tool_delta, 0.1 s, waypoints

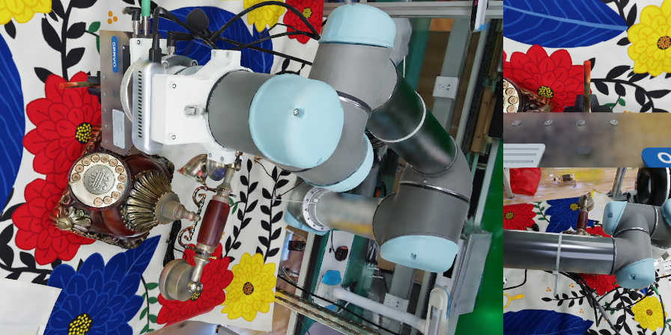R 354 545 -92, 10 99 0, 9 -1 100, 6. Camera 649, 75 58 -33, 61 -79 0

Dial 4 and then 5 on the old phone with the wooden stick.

R439566537491472459494
